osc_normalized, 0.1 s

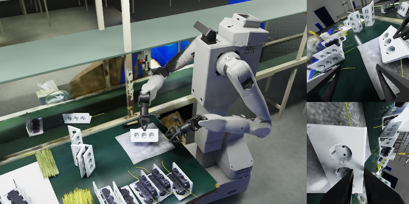R 544 73 87, 22 65 -73, 23 69 69, 24. L 445 242 126, 93 -1 -37, -14 -94 -31, 90. Camera 977 1434 1281, -28 -78 -56, -94 34 0

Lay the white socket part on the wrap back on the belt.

[0.001, -0.004, 0.000, 0.000, 0.000, 0.000, 1.00, 0.000, 0.000, 0.000, 0.000, 0.000, 0.000, -0.99]
